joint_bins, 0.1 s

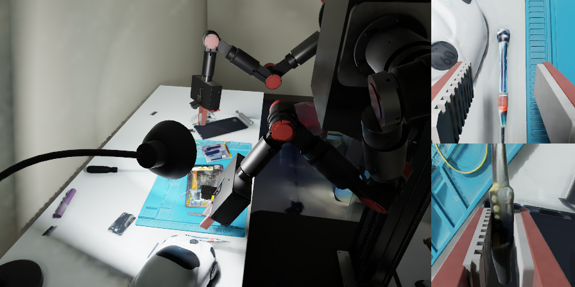R joints 139 -94 -99 -75 10 115 -27, 444 -192 75, 11 11 -99, 67 -74 -1, 11. L joints -66 -117 132 -141 50 98 -2, 324 294 78, 51 3 -86, 4 -100 -1, 33. Camera 214 792 608, 15 -83 -53, -98 -18 0

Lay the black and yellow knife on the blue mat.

127 128 128 128 128 127 128 0 128 128 128 128 128 128 128 114
